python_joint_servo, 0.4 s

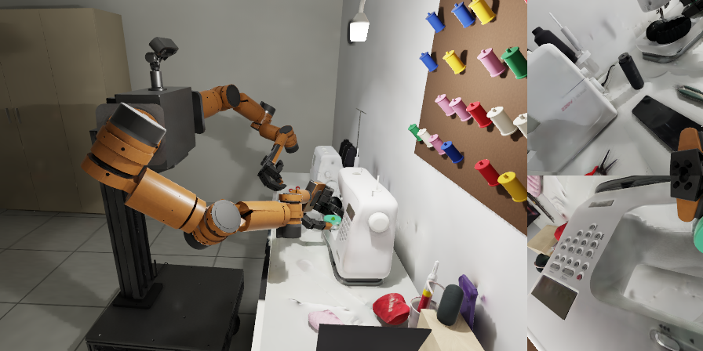R joints 146 -92 45 31 -65 22 -153, 615 -78 116, 75 -37 -56, -56 -80 -22, 58, tips -94 -72 151, -120 -143 148, -84 -150 152, -37 -90 42, -19 -109 34. L joints -106 -37 -66 97 -120 -67 -45, 392 262 125, 67 3 -74, 5 -100 0, 44, tips -97 76 147, -100 121 152, -75 138 149, -37 91 42, -19 109 34. Camera 456 -1215 715, -10 93 -34, 99 10 0
right.servo_j([2.541, -1.601, 0.780, 0.536, -1.126, 0.381, -2.662])
right.gripper.move(0.058)
right.move_thumb(-0.094, -0.072, 0.151)
right.move_index(-0.120, -0.143, 0.148)
right.move_middle(-0.084, -0.150, 0.152)
right.move_ring(-0.037, -0.090, 0.042)
right.move_little(-0.019, -0.109, 0.034)
left.servo_j([-1.843, -0.651, -1.157, 1.686, -2.099, -1.163, -0.788])
left.gripper.move(0.044)
left.move_thumb(-0.097, 0.076, 0.147)
left.move_index(-0.100, 0.121, 0.152)
left.move_middle(-0.075, 0.138, 0.149)
left.move_ring(-0.037, 0.091, 0.042)
left.move_little(-0.019, 0.109, 0.034)

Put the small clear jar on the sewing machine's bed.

right.servo_j([2.539, -1.604, 0.827, 0.547, -1.215, 0.396, -2.612])
right.gripper.move(0.074)
right.move_thumb(-0.094, -0.069, 0.153)
right.move_index(-0.121, -0.146, 0.155)
right.move_middle(-0.096, -0.164, 0.152)
right.move_ring(-0.038, -0.091, 0.042)
right.move_little(-0.019, -0.109, 0.035)
left.gripper.move(0.043)
left.move_thumb(-0.097, 0.077, 0.147)
left.move_index(-0.100, 0.122, 0.152)
left.move_middle(-0.076, 0.138, 0.149)
left.move_ring(-0.037, 0.091, 0.043)
